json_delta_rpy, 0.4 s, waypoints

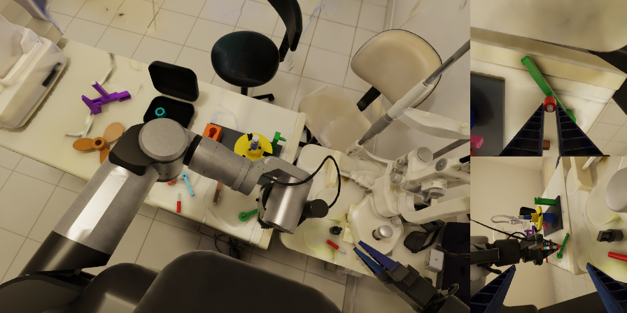R 241 -300 156, 53 79 -32, -6 -34 -94, 102. L 278 -50 33, 3 5 -100, -98 -20 -4, 18. Camera 163 0 786, 32 10 -94, 31 -95 0

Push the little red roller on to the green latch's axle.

{"right": {"position": {"x": -0.1, "y": -0.2, "z": -0.3}, "rotation": {"roll": -0.1, "pitch": 0.1, "yaw": -0.1}, "grip": 1.00}, "left": {"position": {"x": 0.6, "y": 0.6, "z": -5.3}, "rotation": {"roll": 0.0, "pitch": -0.1, "yaw": 0.1}, "grip": 0.00}}
